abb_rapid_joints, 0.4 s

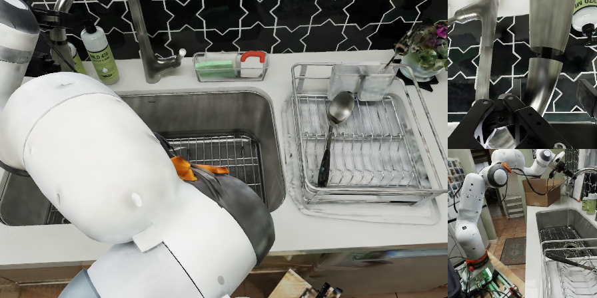R joints -13 28 7 -67 -46 123 64, 798 -229 315, 41 -62 -67, 83 56 -1, 64. Camera 129 -10 764, 36 -40 -84, -75 -66 -1
MoveAbsJ [-12.8,27.5,6.9,-67.3,-46.1,122.5,63.9], vmax, fine, tool0;
g_MoveTo 64.3;

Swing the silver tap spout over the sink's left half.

MoveAbsJ [-12.8,24.1,7.2,-70.5,-45.7,122.1,64.0], vmax, fine, tool0;
g_MoveTo 64.2;
